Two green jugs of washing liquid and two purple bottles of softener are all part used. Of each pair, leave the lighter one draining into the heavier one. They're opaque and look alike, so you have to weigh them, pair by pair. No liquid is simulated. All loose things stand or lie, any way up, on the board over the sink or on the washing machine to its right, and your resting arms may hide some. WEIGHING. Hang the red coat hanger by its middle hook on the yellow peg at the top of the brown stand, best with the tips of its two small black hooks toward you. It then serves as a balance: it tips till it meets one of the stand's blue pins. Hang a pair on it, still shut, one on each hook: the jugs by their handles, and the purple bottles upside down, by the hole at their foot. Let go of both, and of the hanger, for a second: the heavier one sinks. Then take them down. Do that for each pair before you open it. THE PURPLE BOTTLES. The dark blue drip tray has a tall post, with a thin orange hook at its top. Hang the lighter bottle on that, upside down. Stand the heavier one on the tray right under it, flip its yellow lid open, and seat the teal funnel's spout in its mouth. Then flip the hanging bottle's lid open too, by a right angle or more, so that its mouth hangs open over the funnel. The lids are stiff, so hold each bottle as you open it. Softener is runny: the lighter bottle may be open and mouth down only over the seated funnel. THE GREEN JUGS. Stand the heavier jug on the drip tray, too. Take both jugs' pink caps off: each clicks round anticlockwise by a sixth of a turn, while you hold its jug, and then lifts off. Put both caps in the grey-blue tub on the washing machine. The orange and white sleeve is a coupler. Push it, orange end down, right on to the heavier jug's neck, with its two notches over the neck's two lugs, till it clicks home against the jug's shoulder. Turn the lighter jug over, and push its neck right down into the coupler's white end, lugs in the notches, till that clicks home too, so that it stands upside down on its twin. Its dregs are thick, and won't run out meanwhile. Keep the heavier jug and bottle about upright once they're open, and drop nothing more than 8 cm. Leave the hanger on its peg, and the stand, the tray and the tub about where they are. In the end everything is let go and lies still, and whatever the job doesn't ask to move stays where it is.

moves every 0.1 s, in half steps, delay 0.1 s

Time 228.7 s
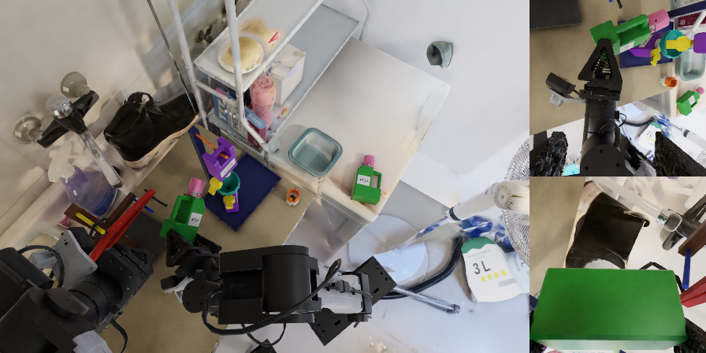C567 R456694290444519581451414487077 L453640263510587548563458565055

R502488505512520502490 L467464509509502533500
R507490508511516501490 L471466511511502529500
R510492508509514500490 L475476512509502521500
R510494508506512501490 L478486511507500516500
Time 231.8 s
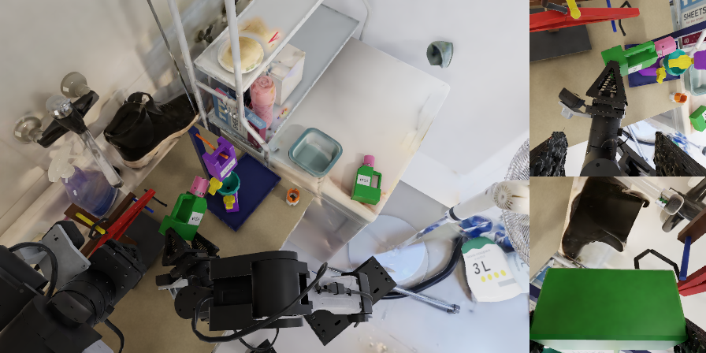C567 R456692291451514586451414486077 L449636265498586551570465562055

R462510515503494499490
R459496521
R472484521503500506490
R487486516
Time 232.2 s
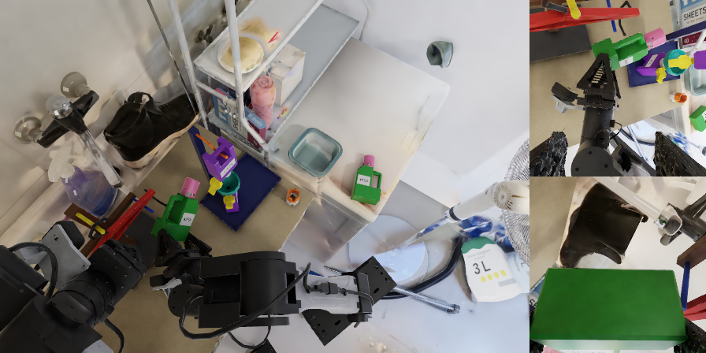C567 R450694292449514585452414485077 L449636265498586551570465562055

R498496508
R501496507504498497490
R491496513
R481498517
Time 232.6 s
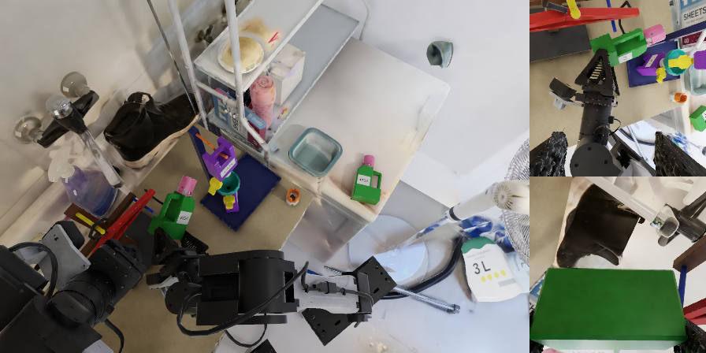C567 R449695292448514584451415484077 L449636265498586551570465562055

R474504522
R470506525
R472508526501500503490
R473506528502502505490
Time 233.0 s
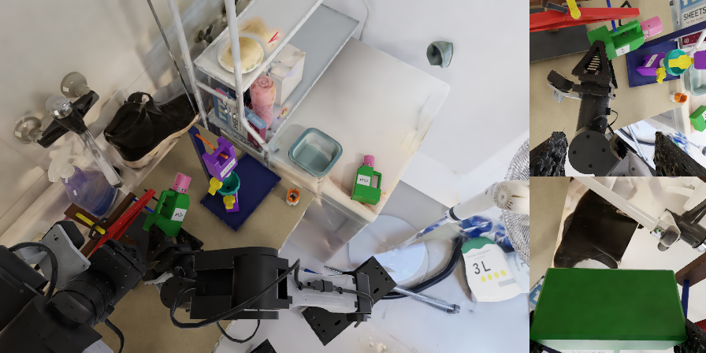C567 R445696295449514585451415484077 L449636265498586551570465562055

R483516518
R492524507502502501490
R494522494
R491514488
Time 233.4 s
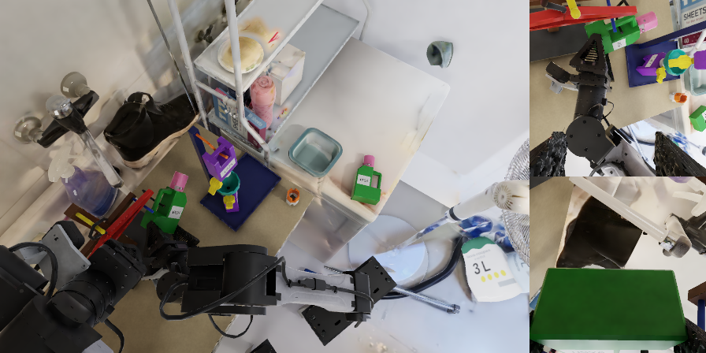C567 R443701297449514585450415484077 L449636265498586551570465562055

R489508487
R494504490
R498502492
R501502494
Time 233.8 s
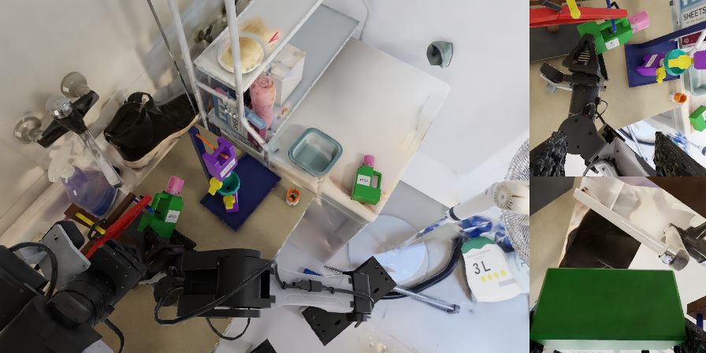C567 R440702295448514584451414483077 L449636265498586551570465562055

R500504491
R500508488
R500508491500504500490
R504506497
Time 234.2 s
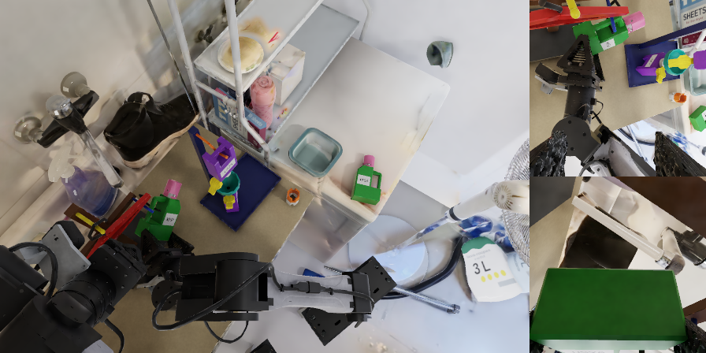C567 R439703293447513584452414483077 L449636265498586551570464562055

R508504502
R508502502500506500490
R508504502500506500490
R508502502501506498490
R508502502501506498490
R507502504
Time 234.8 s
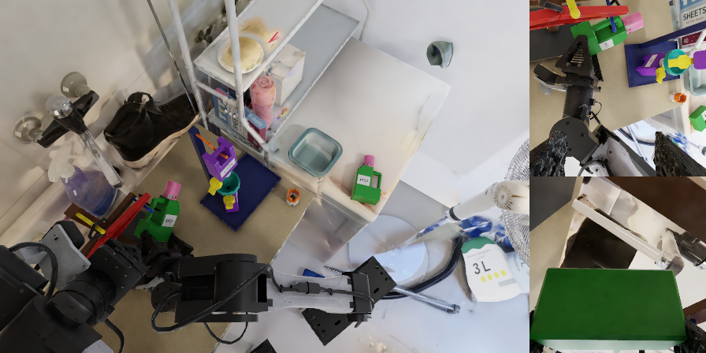C567 R439703293447513584452414483077 L449636265498586551570464562055

R505504503
R504504502
R504504502
R504504502
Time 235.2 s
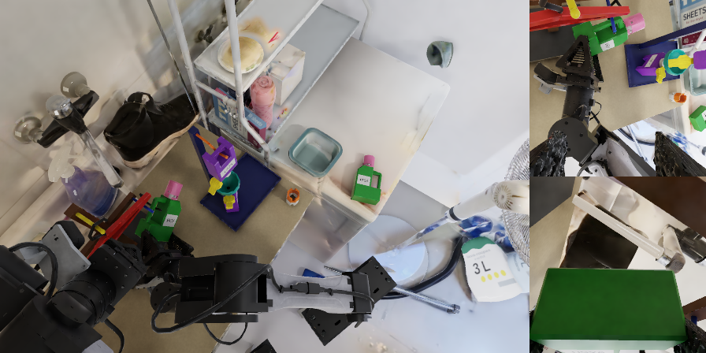C567 R439703293449512585452414484077 L449636265498586551570464562055

R502504501
R502504501
R502504501
R504504502
R504504502
R504504502
R504504502
R502504501
R502504501
R502504501
R502504501
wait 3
R502504501500500500518
R502502501500500500518
R507502504499504502516
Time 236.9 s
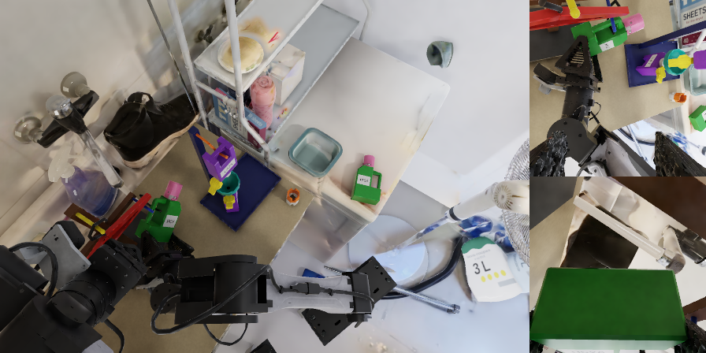C567 R440705293449513585450415484093 L449636265498586551570464562055

R511492506499508506500
R519488478497506510500
R526488448495500509500
R525488446493496508500
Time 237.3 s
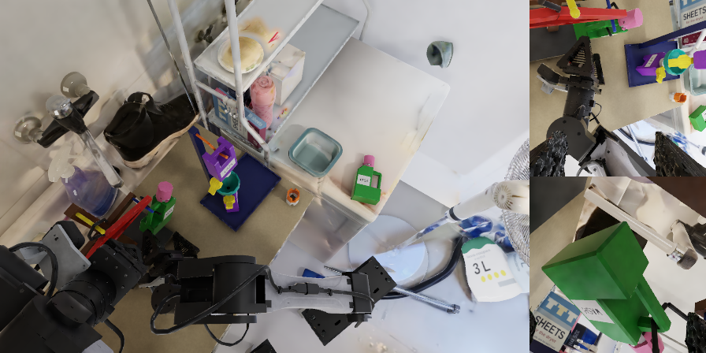C567 R443706292453514587450415486093 L449636265498586551570464562055

R540482452490496510500
R555470471485498515500
R569462495480504519500
R570462506477506521500
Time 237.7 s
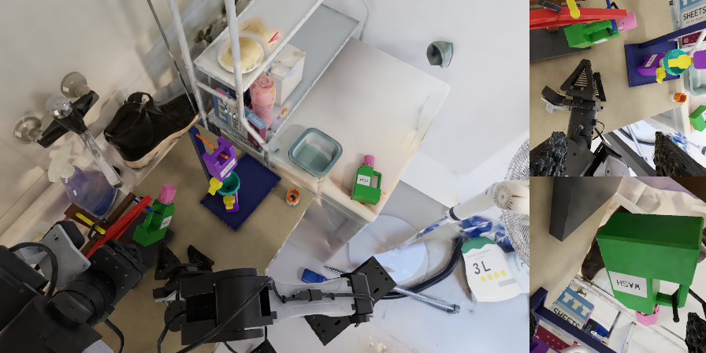C567 R454709286452520585447416490093 L449636265498586551570464562055

R569468515477508521500
R548474513480506519500
R547480514480506516500
R552482517478508515500
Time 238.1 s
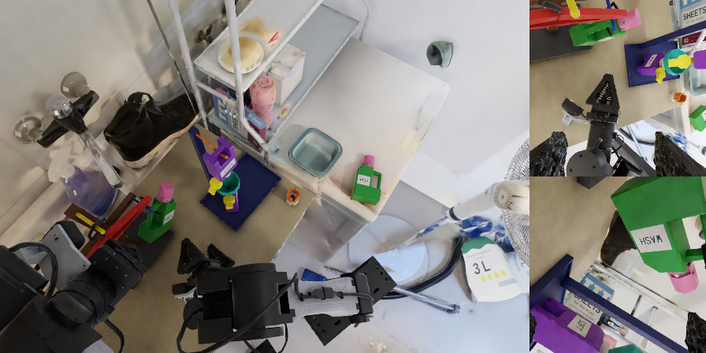C567 R465707288455525586451413499093 L449636265498586551570464562055

R567484519476508514500
R548486513479506513500
R549492511480506512500
R555496512478508511500
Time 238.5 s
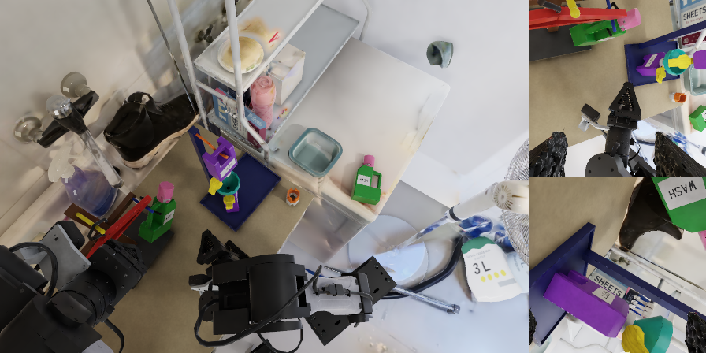C567 R477707292461531587452413509093 L449636265498586551570464562055

R571498516476510510500
R552496513479510509500
R553500511479512509500
R558502511479514509500
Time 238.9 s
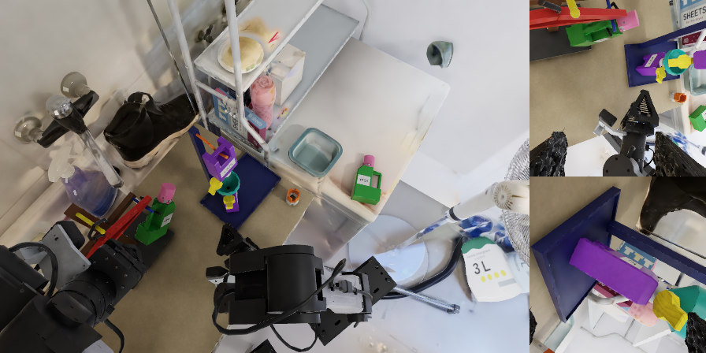C567 R488708295467537587454413519093 L449636265498586551570464562055

R576504515476516507500
R558502511480512507500
R556504510480514507500
R559510512477518504500
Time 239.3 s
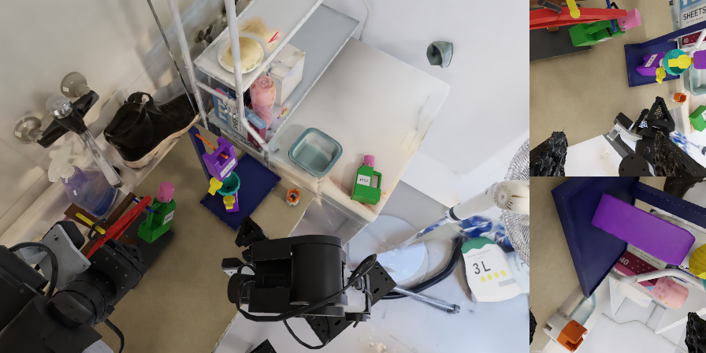C567 R500708298476543587457415530093 L449636265498586551570464562055

R566510513478522502500
R571512516475528500500
R574516518471532498500
R574516523470538497500
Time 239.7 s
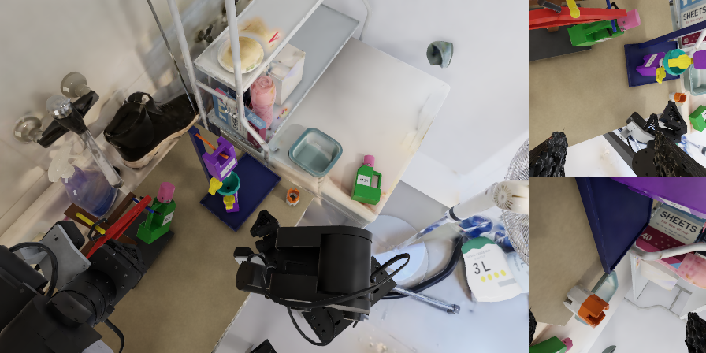C567 R511709302490551585463418544093 L449636265498586551570464562055

R567514523469538494500
R552508526468538496500
R538498530469538499500
R533490532470540501500
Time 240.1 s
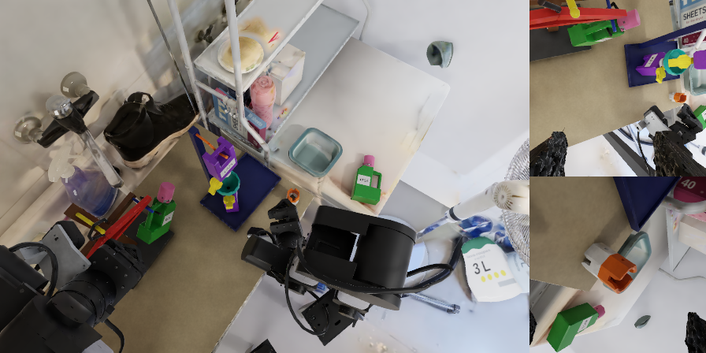C567 R521710309512561579475425562093 L449636265498586551570464562055

R533486532469540503500
R535482531468540505500
R537478527468540508500
R536476527471542511500
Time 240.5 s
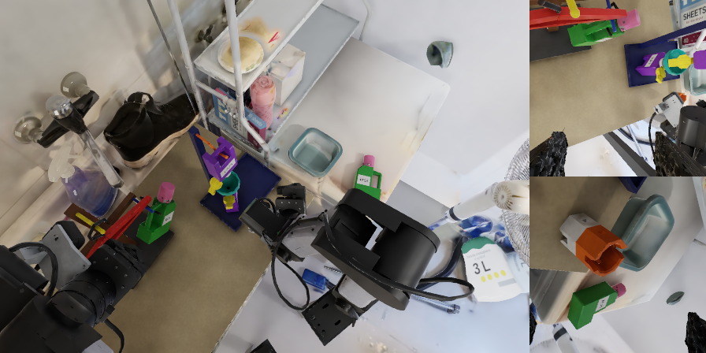C567 R527707317530569565494433574093 L449636265498586551570464562055

R532476525473542515500
R532480520474542518500
R534488517476542519500
R536500509474542518500
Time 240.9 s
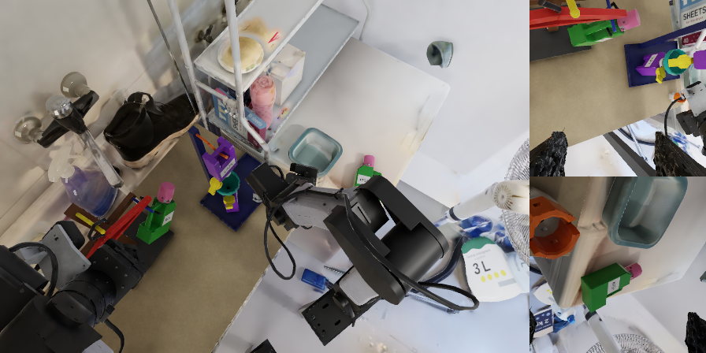C567 R533703324539576551517439578093 L449636265498586551570464562055

R534508505474544518500
R530514503475544520500
R529514502477544521500
R530518500477544521500
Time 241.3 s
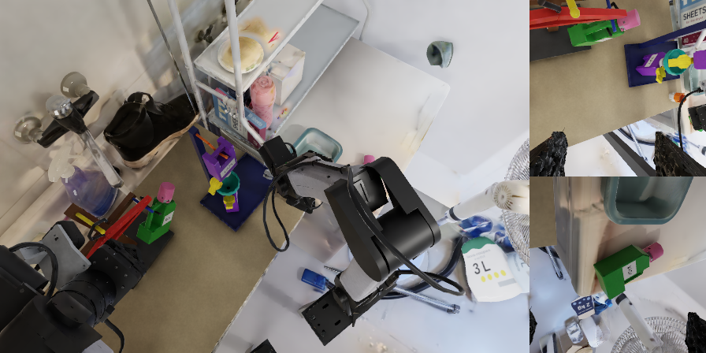C567 R540704327545583533540448575093 L449636265498586551570464562055

R528522499477544521500
R528524499477544521500
R528524499478544524500
R530520503478542524500
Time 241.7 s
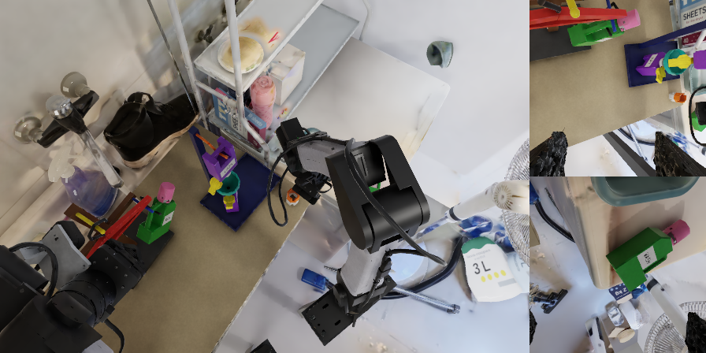C567 R547708330545588515561458567093 L449636265498586551570464562055

R531518506477542526500
R536514509476542528500
R538512510476542530500
R544504511478542531500
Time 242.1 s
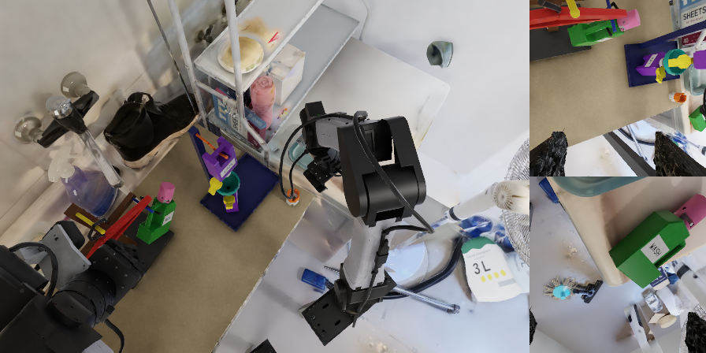C567 R555711334539592500577467554093 L449636265498586551570464562055

R548498513480542532500
R552494513482544533500
R552492513486546533500
R548496504486548533500
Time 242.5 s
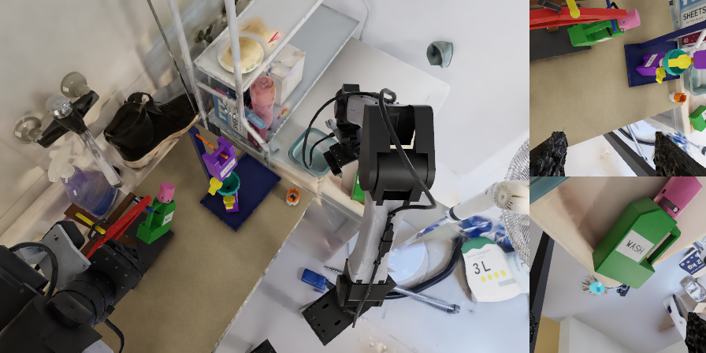C567 R569712341525596486593480531093 L449636265498586551570464562055

R542498498487548532500
R530506491488548530500
R519512486487550527500
R507520479486550526500
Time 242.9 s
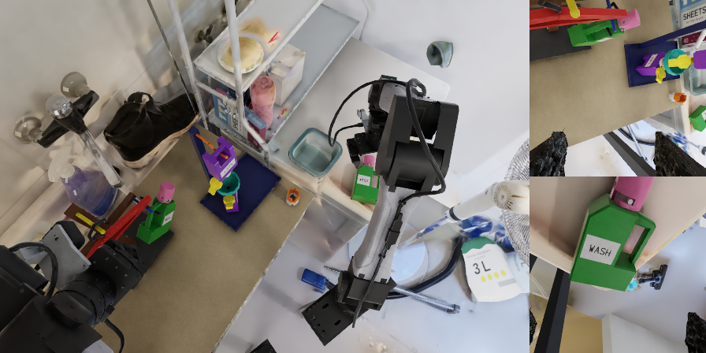C567 R580714343513597479599489506093 L449636265498586551570464562055

R500526479485550524500
R496532477486546522500
R494532478487540520500
R487518482490528518500
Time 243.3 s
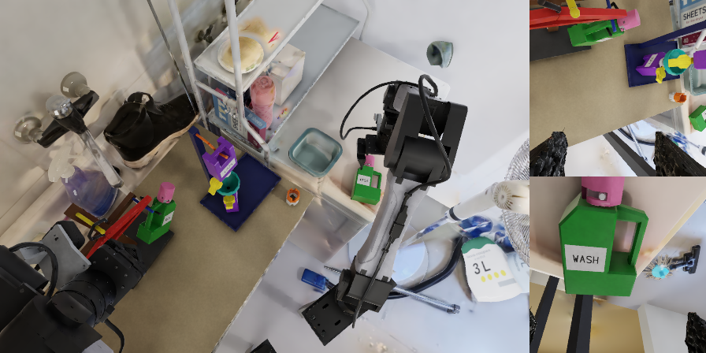C567 R584721342502596472598493484093 L449636265498586551570464562055

R482514483491518516500
R477512483494510515500
R475514484494506515500
R477516483495504513500
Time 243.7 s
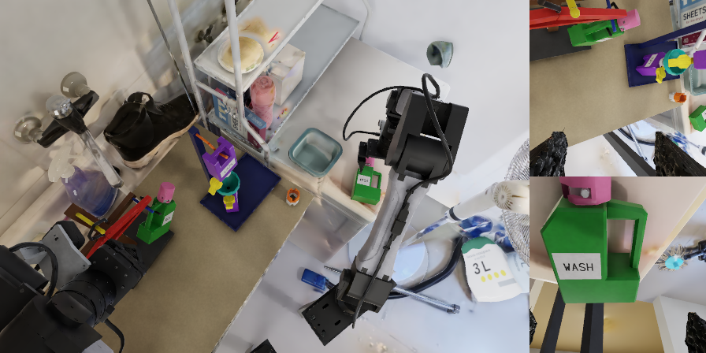C567 R584725340499595470597494478093 L449636265498586551570464562055

R477516483495502513500
R477516483495502513500
R479518484495502513500
R479520484498502512500
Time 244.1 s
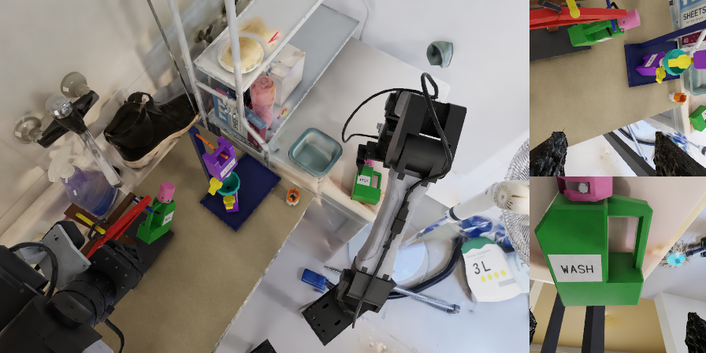C567 R584727339498595468597494477093 L449636265498586551570464562055

R479518484498502512500
R480510487498502512500
R482506492500502512500
R482504492500502512500
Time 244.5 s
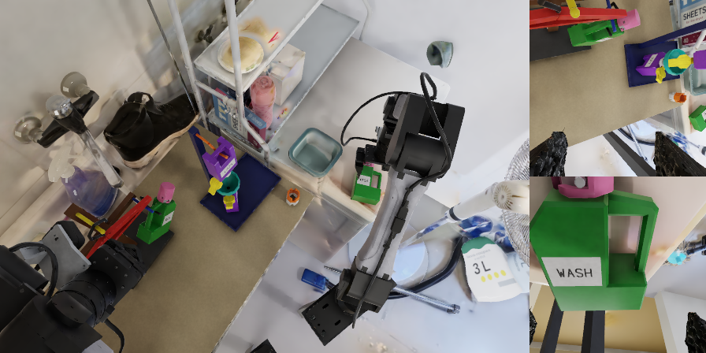C567 R583729338498594467597494477093 L449636265498586551570464562055

R482502492500502512500
R482500492499502511500
R485498494499502511500
R489498496498502508500
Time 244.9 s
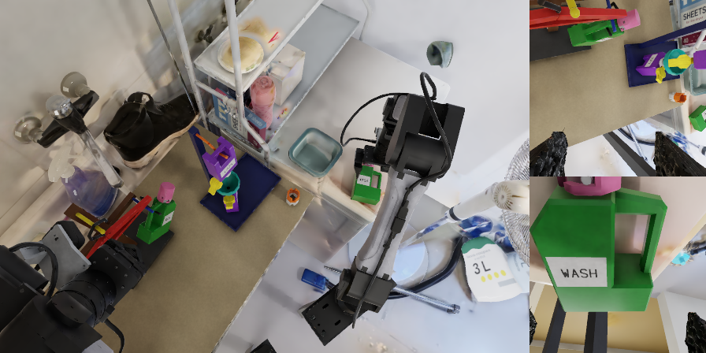C567 R582729337496594467597497477093 L449636265498586551570464562055

R494498494
R497498494
R499498493
R499498493
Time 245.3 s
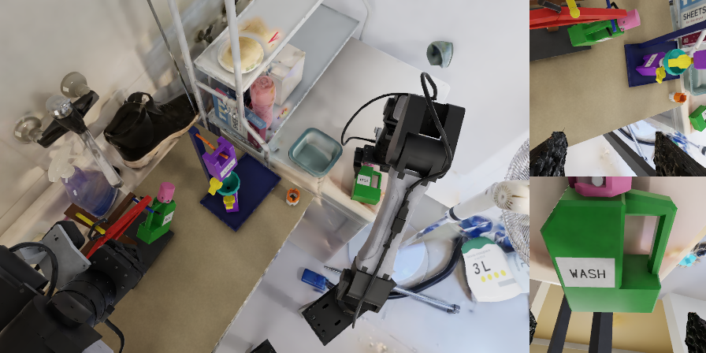C567 R581729338493594468597499475093 L449636265498586551570464562055

R498498495
R500498496
hold
hold
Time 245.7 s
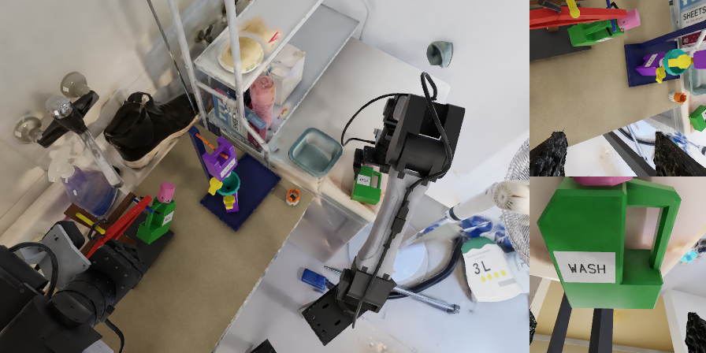C567 R581729336492594466597499475093 L449636265498586551570464562055

R503498504
R502498505
R502498505
R503498504
hold
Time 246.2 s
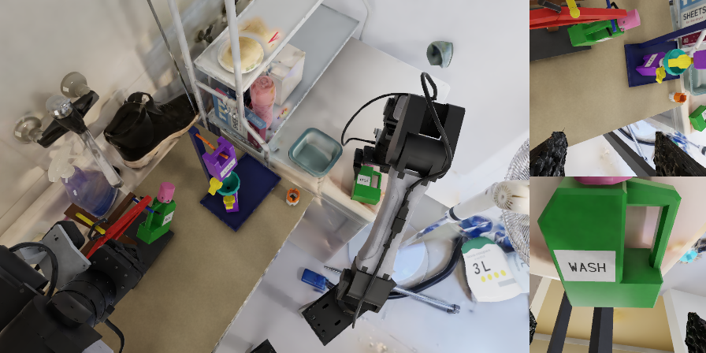C567 R581729337492594466597499475093 L449636265498586551570464562055

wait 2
R501520503505500498500 L497486485502494508500
R502540505508500498500 L495474468505488516500
R498556495505500498500 L494464458507484520500
R495570484 L493460450505482523500
R493564476500500500500 L489468453505482521500
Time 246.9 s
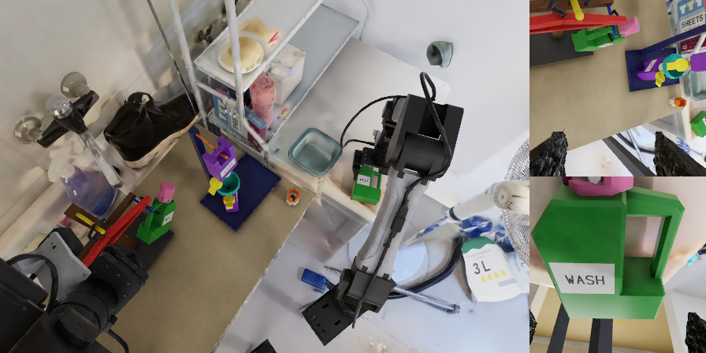C567 R581733336492594467597499476093 L450632262491583554570466563056

R495552481500500500500 L489474457501482519500
R499534493 L487476461502482517500
R500522500 L488478464500484516500
R502514501 L490480465500484516500
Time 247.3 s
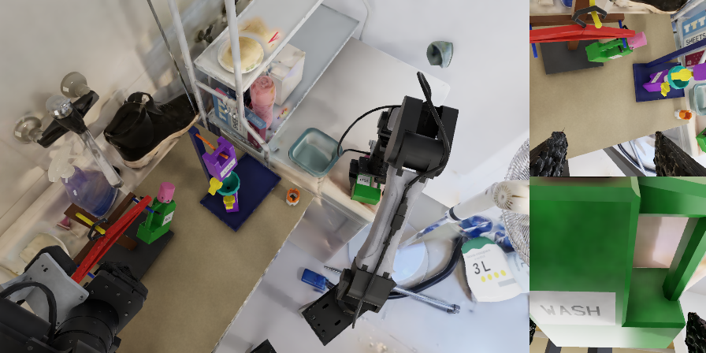C567 R580739333491593464597500476093 L450627256481580556568470567056

R500512500 L489480466500486516500
R501512498504500500460 L490480469501486514500
R501512498504500500460 L489482471501486514500
R498506492500500500460 L488482475499488513500
